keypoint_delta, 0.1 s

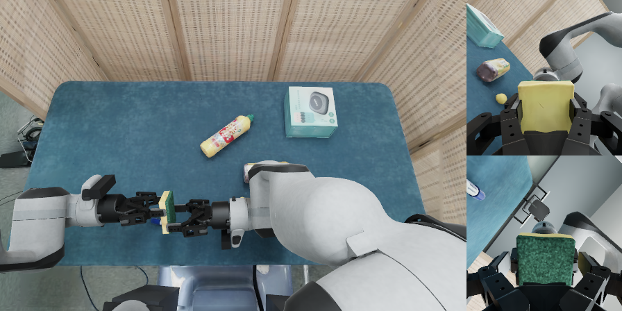R -155 702 87, -100 -1 -5, 4 -77 -64, 85. L -177 678 114, 100 0 5, 3 -77 -64, 53. Camera 853, 1 93 36, 100 -1 0

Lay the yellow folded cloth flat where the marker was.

R499500500501497497500503504 L500500500499531526501470475
